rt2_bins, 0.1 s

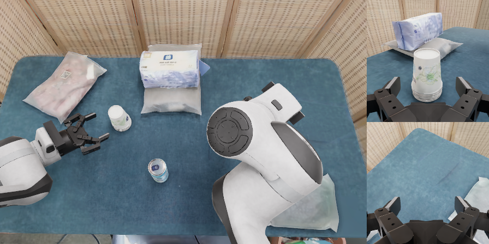R 488 -237 292, 39 -48 -79, -79 -61 -2, 85. L 531 270 83, 62 -74 -28, -77 -64 0, 85. Camera 245 -20 862, 37 0 -93, 5 -100 1

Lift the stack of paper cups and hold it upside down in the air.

0 129 128 130 124 126 129 0 128 128 128 128 128 128 0
